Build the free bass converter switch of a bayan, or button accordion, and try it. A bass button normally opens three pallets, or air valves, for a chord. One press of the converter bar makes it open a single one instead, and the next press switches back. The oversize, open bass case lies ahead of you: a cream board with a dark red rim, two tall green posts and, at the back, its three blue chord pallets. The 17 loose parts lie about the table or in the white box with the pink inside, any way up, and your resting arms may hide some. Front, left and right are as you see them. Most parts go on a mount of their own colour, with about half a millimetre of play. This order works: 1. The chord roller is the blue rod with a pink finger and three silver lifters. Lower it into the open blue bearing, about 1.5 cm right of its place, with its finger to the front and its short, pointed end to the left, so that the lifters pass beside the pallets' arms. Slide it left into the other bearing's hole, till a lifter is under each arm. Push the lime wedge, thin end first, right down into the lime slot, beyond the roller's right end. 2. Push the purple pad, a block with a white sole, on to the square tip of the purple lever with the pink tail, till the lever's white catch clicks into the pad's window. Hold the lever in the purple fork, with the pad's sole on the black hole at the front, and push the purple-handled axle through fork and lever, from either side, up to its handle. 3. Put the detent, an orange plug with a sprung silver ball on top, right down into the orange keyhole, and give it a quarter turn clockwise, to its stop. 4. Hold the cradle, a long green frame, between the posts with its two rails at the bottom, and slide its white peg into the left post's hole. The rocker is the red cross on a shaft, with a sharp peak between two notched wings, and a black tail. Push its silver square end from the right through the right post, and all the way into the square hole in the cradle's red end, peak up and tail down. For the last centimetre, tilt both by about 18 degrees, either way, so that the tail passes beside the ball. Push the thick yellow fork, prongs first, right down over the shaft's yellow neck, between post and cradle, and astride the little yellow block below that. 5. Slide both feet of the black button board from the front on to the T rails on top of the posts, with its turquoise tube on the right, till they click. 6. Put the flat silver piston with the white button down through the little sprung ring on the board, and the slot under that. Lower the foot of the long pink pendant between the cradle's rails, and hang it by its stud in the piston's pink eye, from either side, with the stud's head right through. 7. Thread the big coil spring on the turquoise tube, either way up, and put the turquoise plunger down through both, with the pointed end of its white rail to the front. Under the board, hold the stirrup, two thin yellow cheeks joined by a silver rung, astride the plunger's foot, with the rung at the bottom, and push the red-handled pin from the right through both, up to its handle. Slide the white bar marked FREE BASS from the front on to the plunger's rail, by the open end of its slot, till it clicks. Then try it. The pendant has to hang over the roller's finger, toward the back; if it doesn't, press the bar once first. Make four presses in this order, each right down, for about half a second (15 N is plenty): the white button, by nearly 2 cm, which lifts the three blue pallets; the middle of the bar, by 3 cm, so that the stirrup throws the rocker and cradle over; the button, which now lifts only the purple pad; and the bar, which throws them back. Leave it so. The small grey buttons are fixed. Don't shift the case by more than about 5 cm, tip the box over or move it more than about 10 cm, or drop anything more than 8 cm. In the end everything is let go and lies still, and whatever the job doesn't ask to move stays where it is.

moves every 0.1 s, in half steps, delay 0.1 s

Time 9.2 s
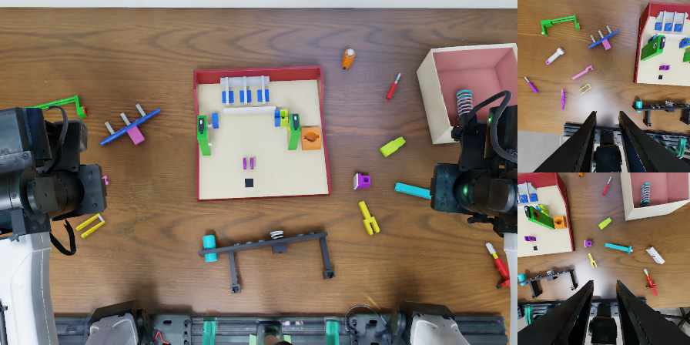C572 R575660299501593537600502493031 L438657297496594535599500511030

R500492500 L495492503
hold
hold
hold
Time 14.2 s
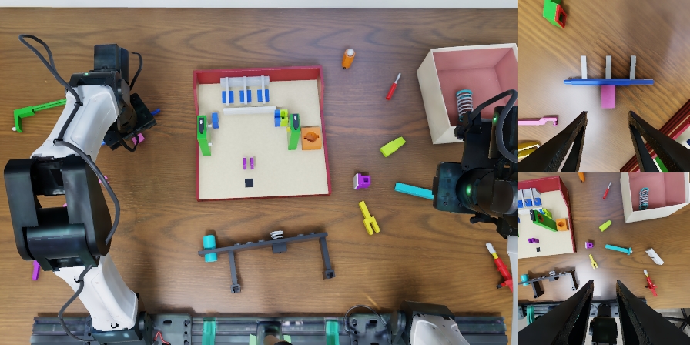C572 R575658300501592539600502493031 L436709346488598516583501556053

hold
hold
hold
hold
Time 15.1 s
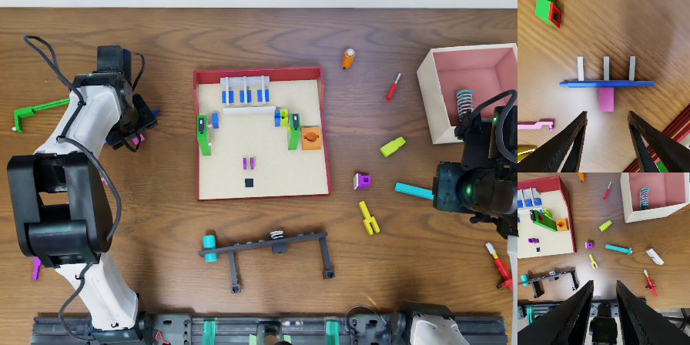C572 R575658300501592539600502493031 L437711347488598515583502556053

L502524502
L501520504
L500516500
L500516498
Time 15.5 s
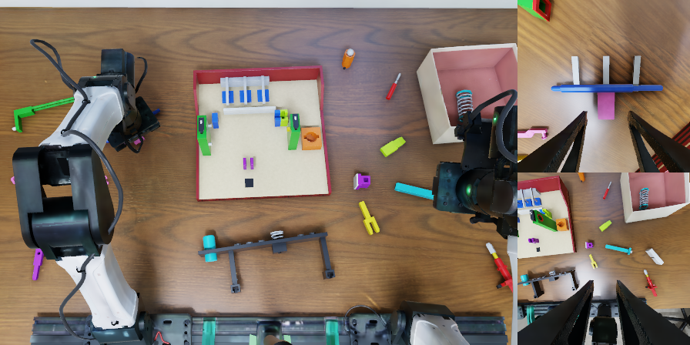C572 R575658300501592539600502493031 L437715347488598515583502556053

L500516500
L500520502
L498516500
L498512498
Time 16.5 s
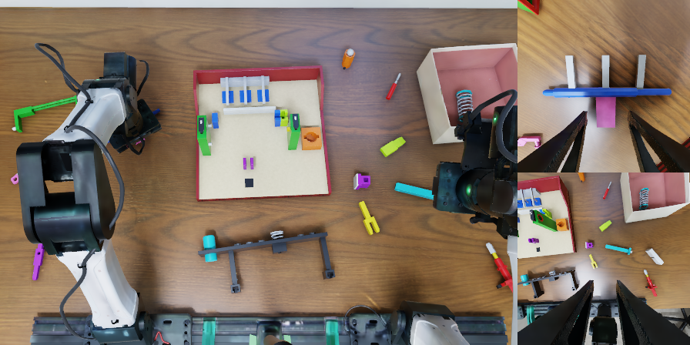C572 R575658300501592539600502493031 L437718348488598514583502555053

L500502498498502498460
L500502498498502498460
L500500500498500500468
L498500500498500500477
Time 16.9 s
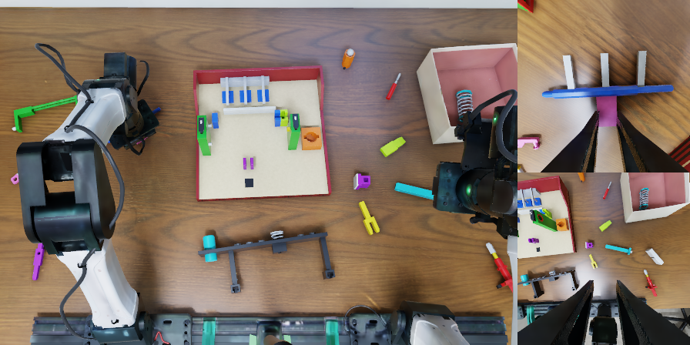C572 R575658300501592539600502493031 L437718347489598514584502554023

L498500500500500500477
L498500502500500500477
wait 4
L498478502
L498454502
L508426520504502501490
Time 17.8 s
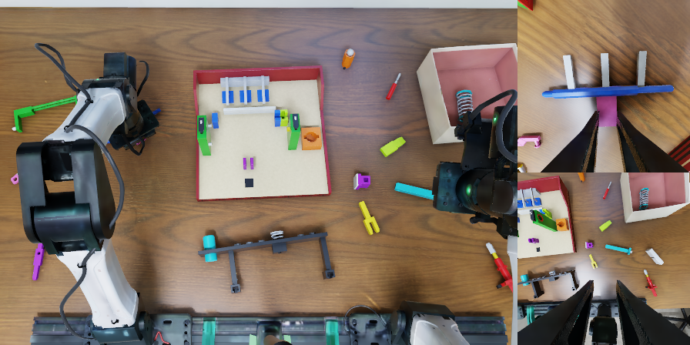C572 R575658300501592539600502493031 L437718346489599512584503554023

L517400545512504501490
L531380581522508501490
L544376598526512502490
L564376600528516502490
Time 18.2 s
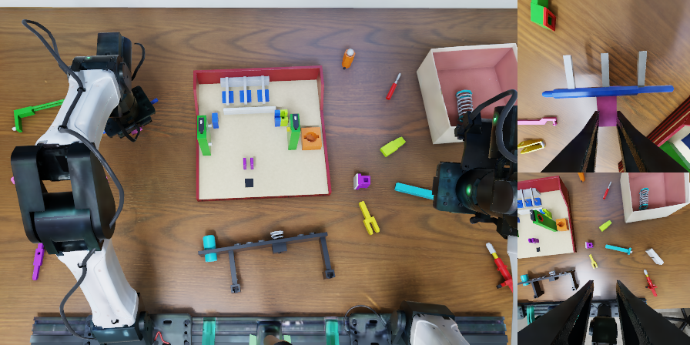C572 R575658300501592539600502493031 L438705350490599511585503553023

L574382590524518501490
L593392572522520501490
L607398561522524501490
L613428535516524500490
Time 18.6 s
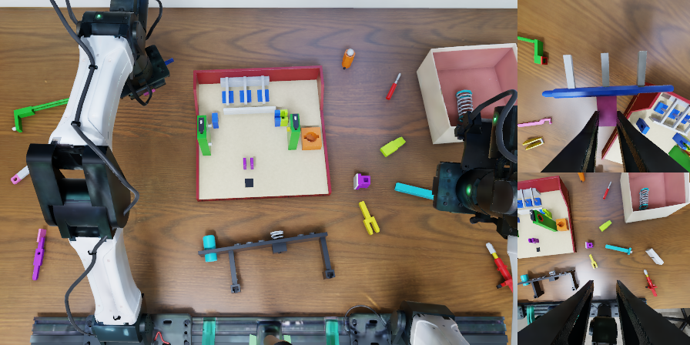C572 R575658300501592539600502493031 L450689363491597521590498544023

L607454518512522501490
L597474505508520500490
L571478503508514500490
L570486497508514502490
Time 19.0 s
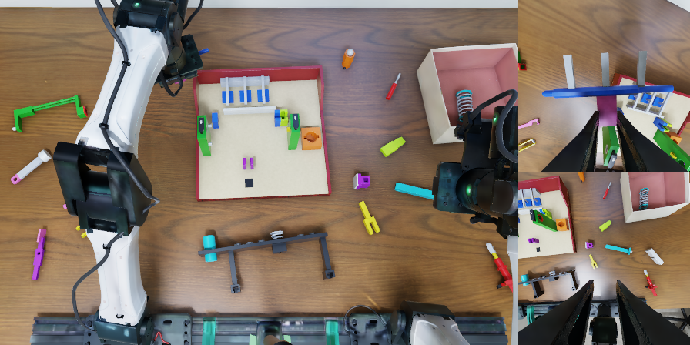C572 R575658300501592539600502493031 L466685364495597524595497532023

L576492490506514501490
L587500485506518501490
L587514476503518503490
L581524467502516502490
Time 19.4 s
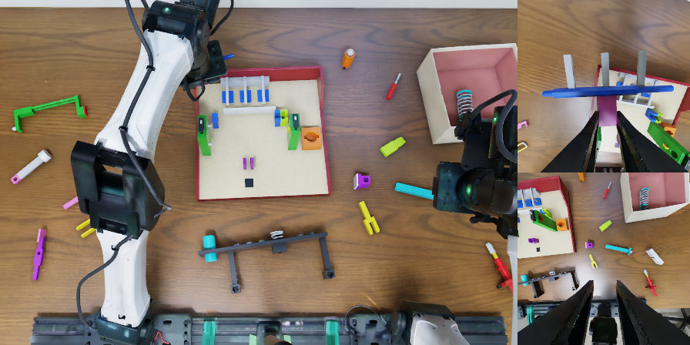C572 R575658300501592539600502493031 L477686362497597525597497523023

L562516471502512502490
L559512466503512503490
L563508465503512503490
L552502467503510503490
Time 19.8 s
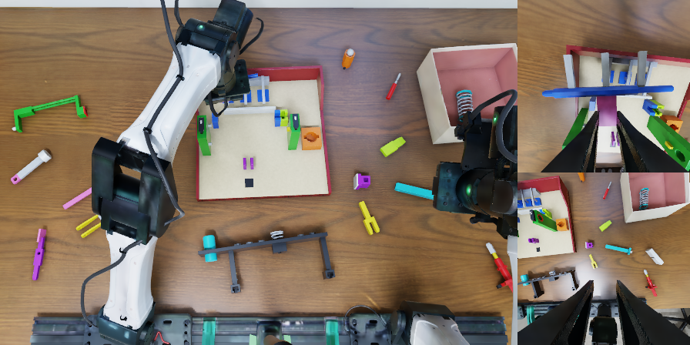C572 R575658300501592539600502493031 L487694356498598521599499514023

L554496467508512502490
L551500464508510502490
L542492466508508502490
L541480472510508500490
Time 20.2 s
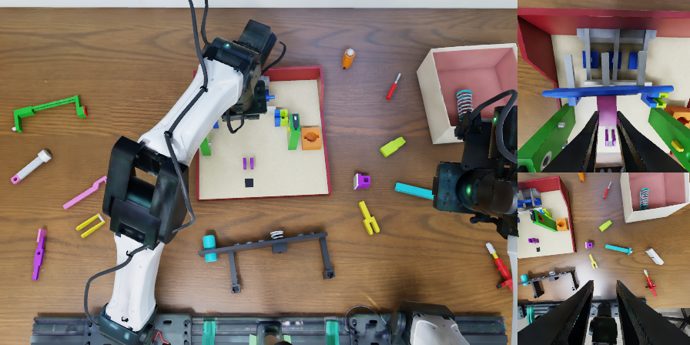C572 R575658300501592539600502493031 L495701349498599517600502505023

L535476479513506499490
L531474480513504499490
L531470482513504499490
L523462491513502497490
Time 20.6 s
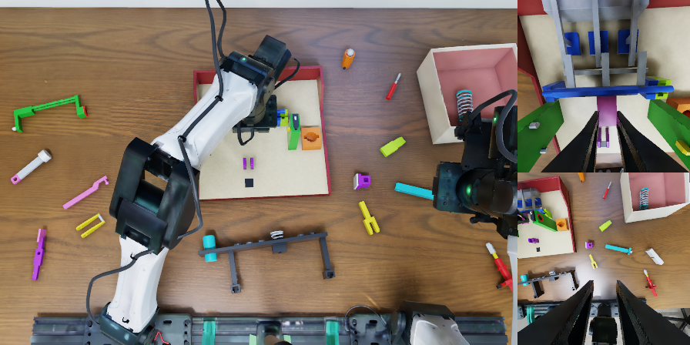C572 R575658300501592539600502493031 L500705345497599515600503500023

L515464497515500497490
L510468500515498497490
L510472500515498497490
L511474498513498497490
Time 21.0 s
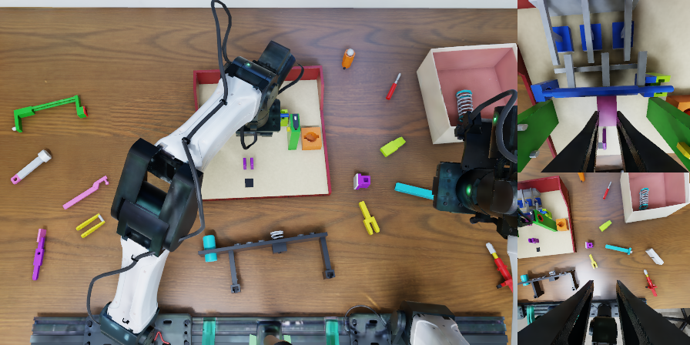C572 R575658300501592539600502493031 L501706344498599516600502499023

L511472498513498499490
L511472496511498498490
L511476496511500498490
L511474496511500498490
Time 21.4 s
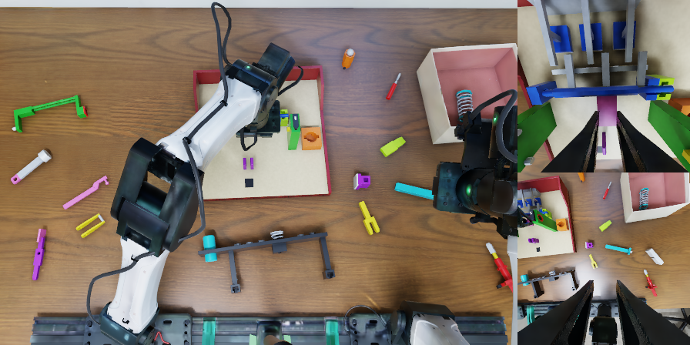C572 R575658300501592539600502493031 L501708344498599517600502499023

L511472496511500498490
L511468496511500498490
L511468496511500498490
L511466496511500498490
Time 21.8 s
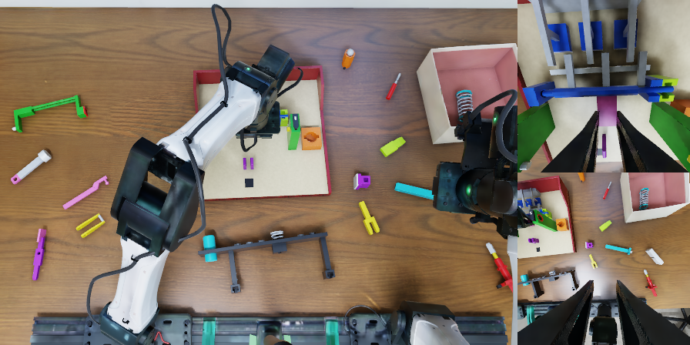C572 R575658300501592539600502493031 L501709344498599517600502500023

L511466496511500498490
L511468496509500498490
L511474498507500497490
L504486501
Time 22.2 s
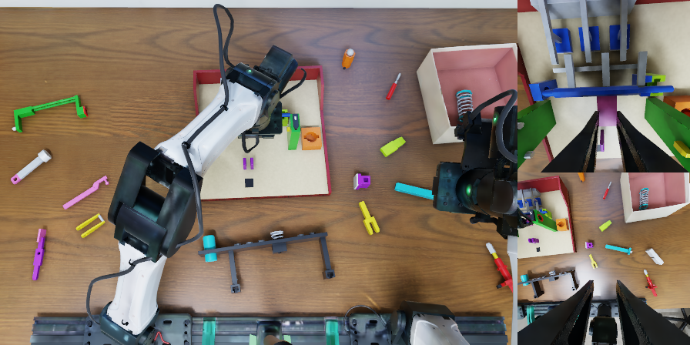C572 R575658300501592539600502493031 L502705343499598520600502499023

L495498503
L493502503
L493502503
L495500503
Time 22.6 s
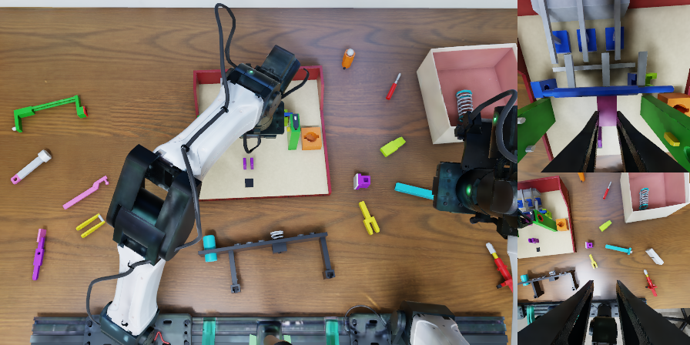C572 R575658300501592539600502493031 L503705343499598521600501499023

L497500505
L497500503
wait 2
L495502505
L492506508500496500490
L492506508
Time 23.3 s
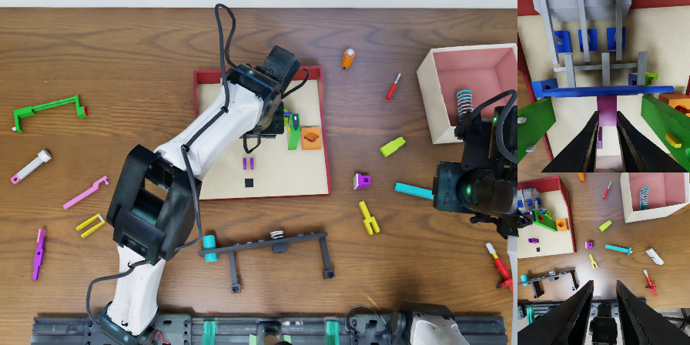C572 R575658300501592539600502493031 L503705343499598521600502500023

L490508508
L492512507
L492512507
L491512502
L491512502
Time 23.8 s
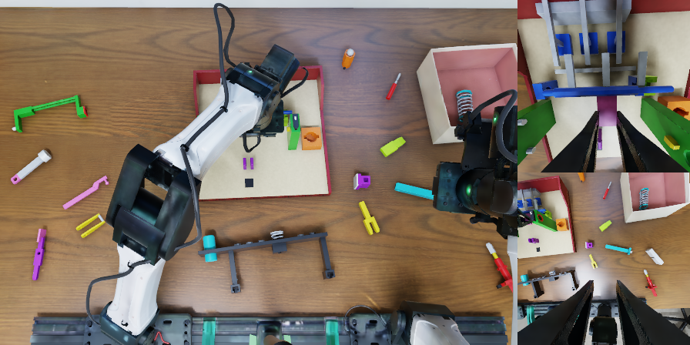C572 R575658300501592539600502493031 L503704344499597522600501500023

L491512502
L491512502
L494512501
L496512499
L498512500
L498510500
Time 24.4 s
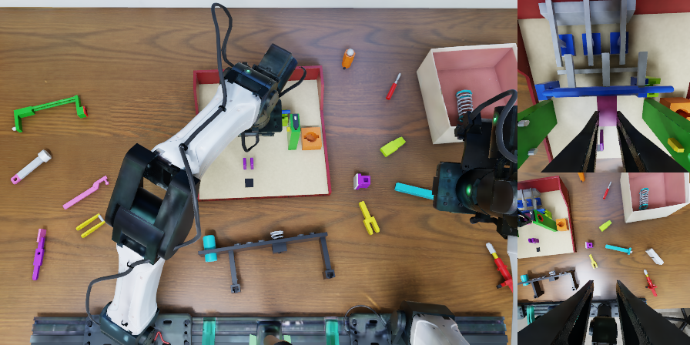C572 R575658300501592539600502493031 L502705344499597522600501501023

L498510500
L500510498
L500510498
L500508498
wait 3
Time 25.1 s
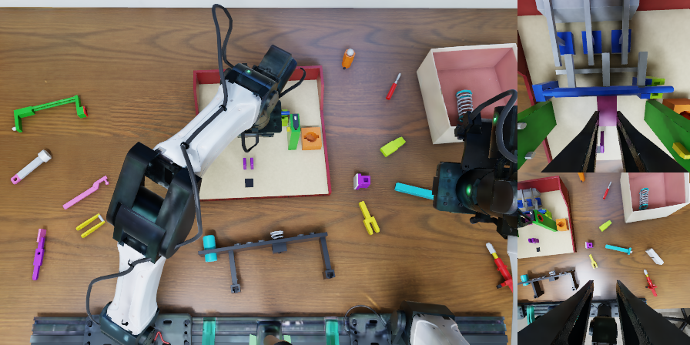C572 R575658300501592539600502493031 L502706344498598521600502501023

hold
L505502497
L510506494498500502490
L510506492
L510502494
L509496496
L509494496
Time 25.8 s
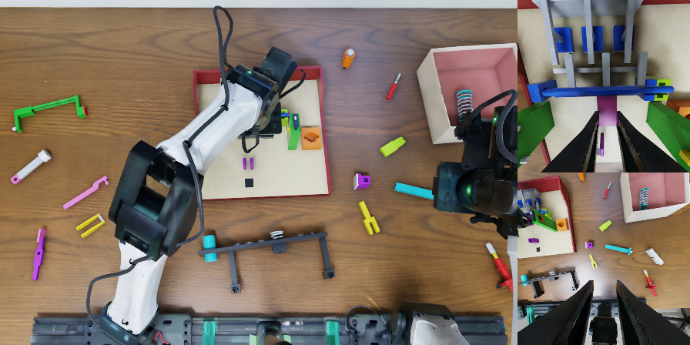C572 R575658300501592539600502493031 L502707344497598520600502502023

L507494495
L509494496
L509494496
L509494496
L509494498
L506494501
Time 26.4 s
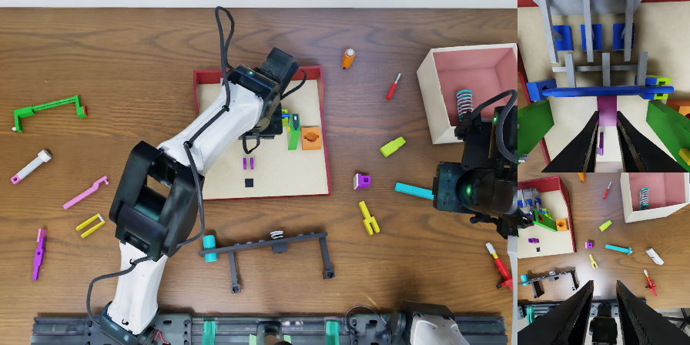C572 R575658300501592539600502493031 L502708344497598520600503502023

L506494501
L506494501
L506494501
L506494501
L506494501
L504494501
L504496501
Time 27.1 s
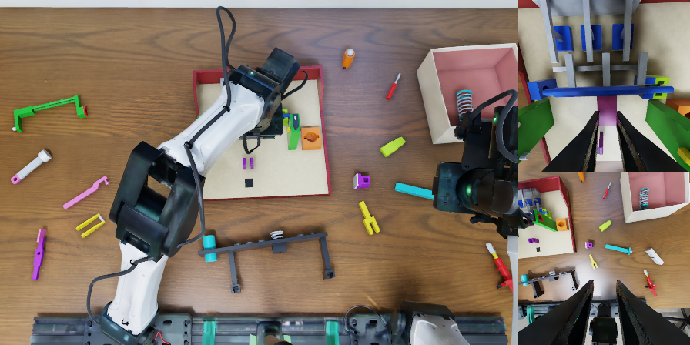C572 R575658300501592539600502493031 L502707344496598520600503502023

L504496501
L504496501
L504498501
L504498501
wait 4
L502494502
L503490503
L503488503501502496490
L502488500
L494494499
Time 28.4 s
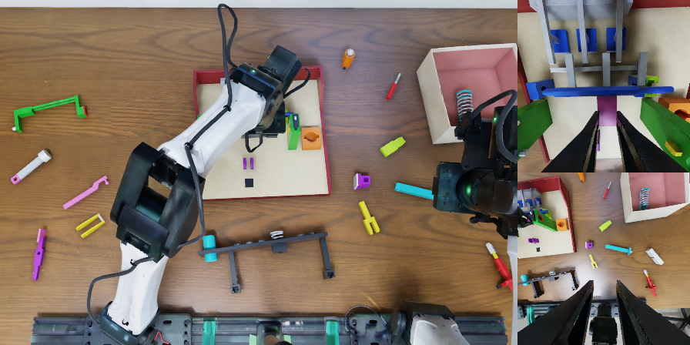C572 R575658300501592539600502493031 L504706344499598521600501502023

L491494502
L489494502
L489494502
L487494501
L487494501
L489494502
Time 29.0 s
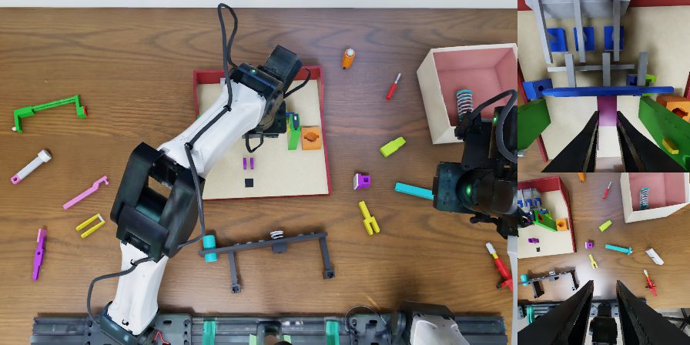C572 R575658300501592539600502493031 L504706344499598520600500501023

L489494502
L491494502
L493494503
L494494501
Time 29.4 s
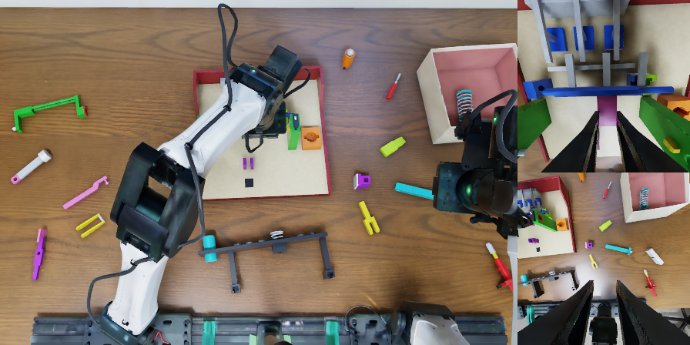C572 R575658300501592539600502493031 L504705343499598520600501500023

L496494501
L496494501
L494496501
L494500501
L494502501
L494504501
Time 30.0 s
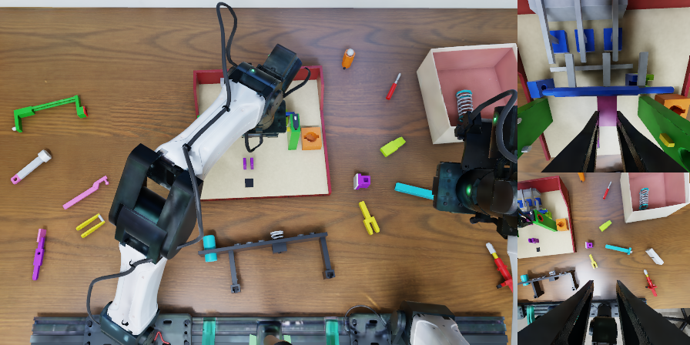C572 R575658300501592539600502493031 L504704343500598521600500500023

L496504499
L496504499
L498504498
L498504498
L498506498
L498504498
L494506501500498502490
L491508502
L491510504500496502490
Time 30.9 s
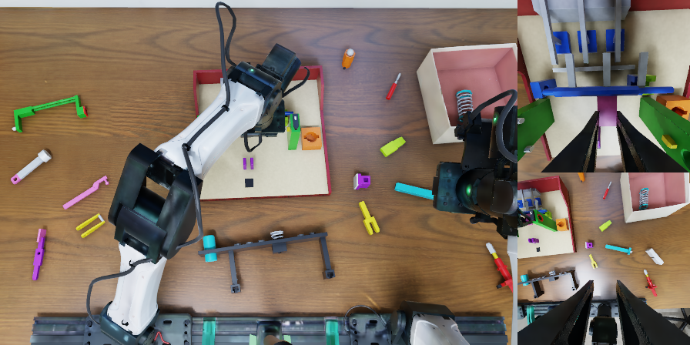C572 R575658300501592539600502493031 L503704344499598521600501501023

L493510503
L495512503
L497514503
L499516504
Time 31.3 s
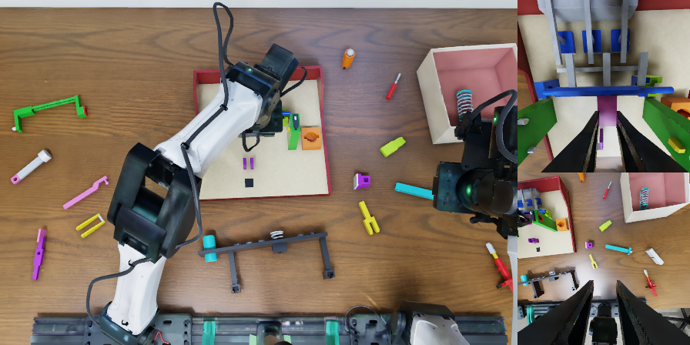C572 R575658300501592539600502493031 L502705344498598521600502502023

L499518504
L500520502
L500522500
L502522502
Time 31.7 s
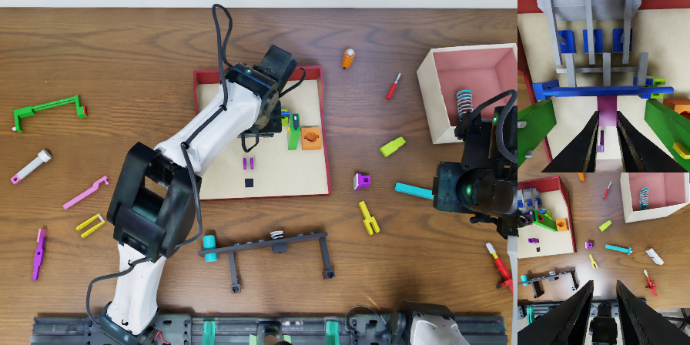C572 R575658300501592539600502493031 L502706344498598521600502502023

L502524500
L502520502
L500520500
L502518500
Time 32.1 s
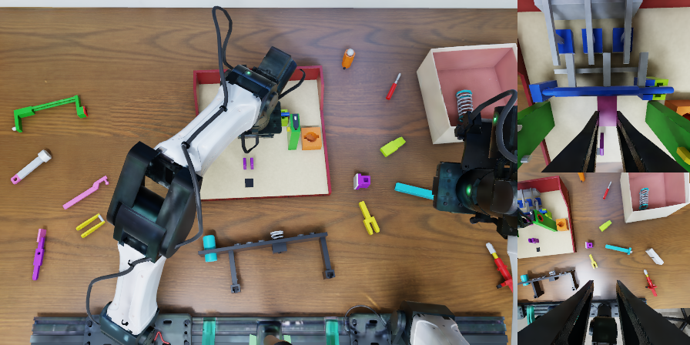C572 R575658300501592539600502493031 L502707344498598521600501502023

L500518500
L502516502
L502516500
L500516500
L500516500
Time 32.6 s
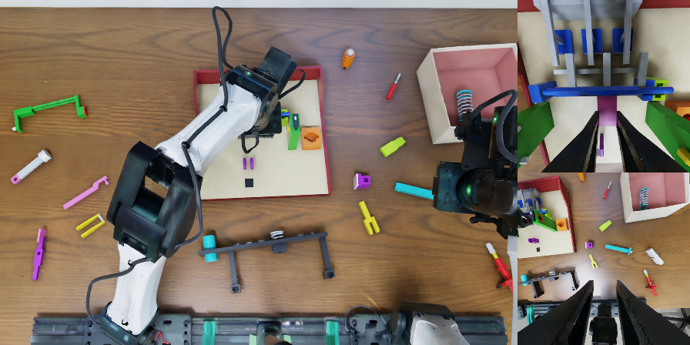C572 R575658300501592539600502493031 L502707345498598522600501502023

L500514498
L500514498
L500514498
L500512500
L500510500
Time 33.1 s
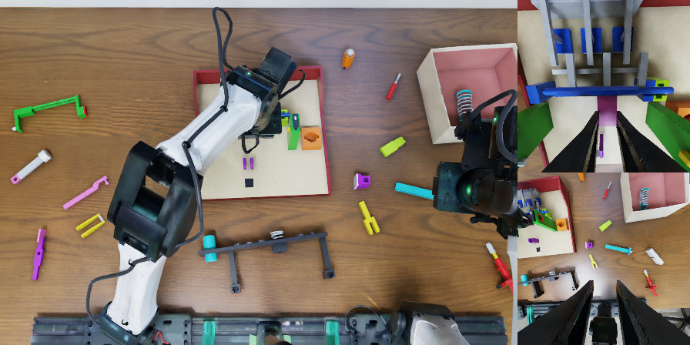C572 R575658300501592539600502493031 L502708344498598521600501502023

L500508500
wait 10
L498498502
L494498501
L494498501
L494498501
L494498501
L494498501
L494498501
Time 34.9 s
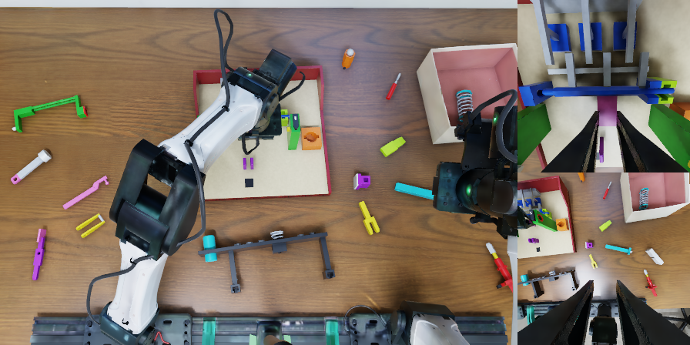C572 R575658299501592539600502493031 L502709344498598520600502502023

L494498501
L496498501
L494498501
L496498501
L496498501
L496496501
L496498501
L496498501
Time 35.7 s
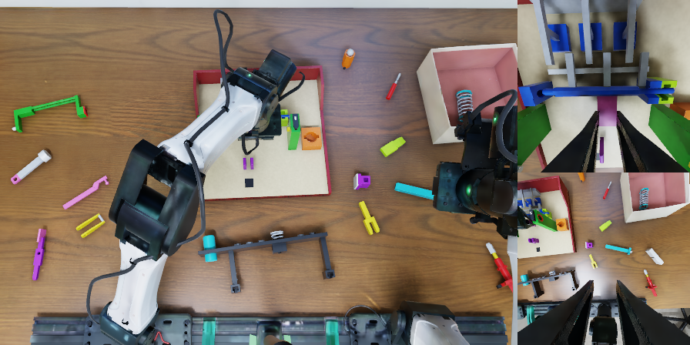C572 R575658299501592539600502493031 L502709344498598521600502502023

L496498499
L496498499
hold
hold
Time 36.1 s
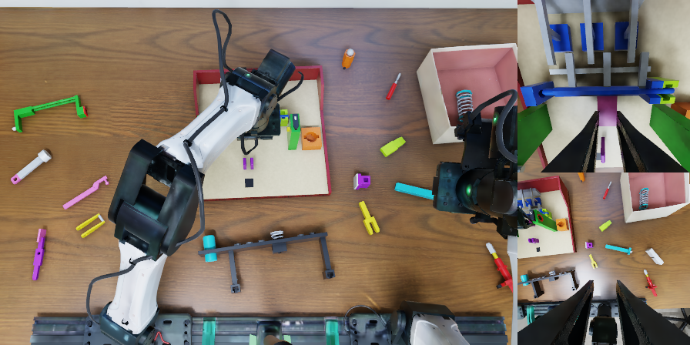C572 R575658299501592539600502493031 L501709344498598521600502502023

hold
hold
L500498498498498500490
L498498498
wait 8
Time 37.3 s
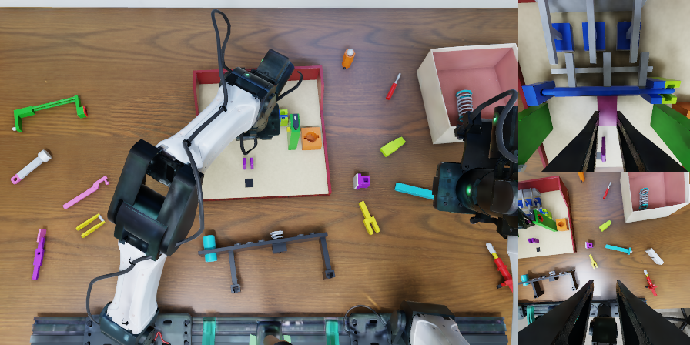C572 R575658299501592539600502493031 L501709344498598520600502503023

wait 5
L504498501
L504498501
L504498501
hold
hold
hold
L500498500500500500505
L498500500
L494500499
L492500498
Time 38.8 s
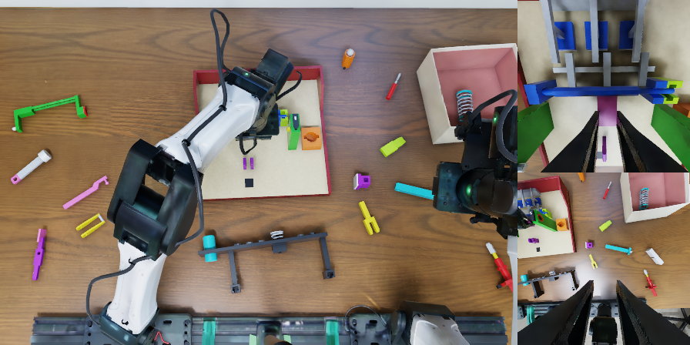C572 R575658299501592539600502493031 L500709344498598520600502504023

L492500498
L492500498
L492500498
L492500498
L492500498
L492500498
L493500496
L495500497
L495502497
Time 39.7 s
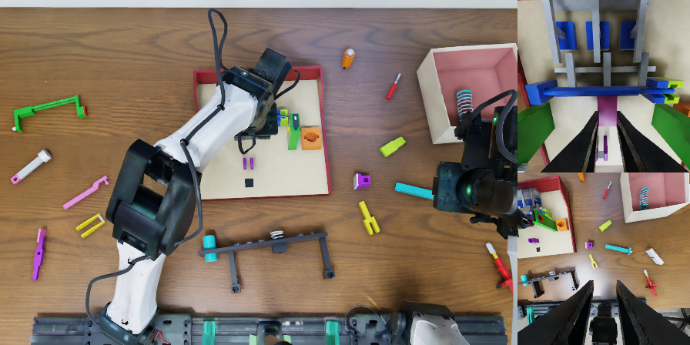C572 R575658299501592539600502493031 L500709344498598519600501503024

L497502497
L497502497
L497502497
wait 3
L494500499500500502509
L490500500
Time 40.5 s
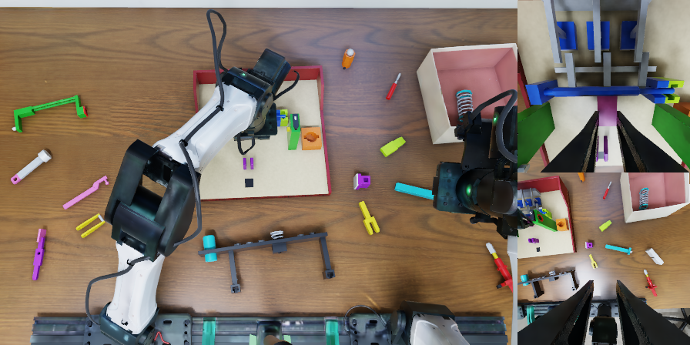C572 R575658299501592539600502493031 L500709344499598520600501503024

L488500499
L484500500
L482500500
L488498499
